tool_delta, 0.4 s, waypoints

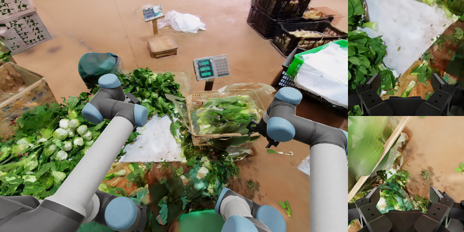R 399 679 413, 1 100 -1, 68 -2 -73, 85. L -240 677 506, 6 100 0, 69 -4 -72, 85. Camera 987, -1 77 64, 100 1 0

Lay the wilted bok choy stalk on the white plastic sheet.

L459322541501512504500
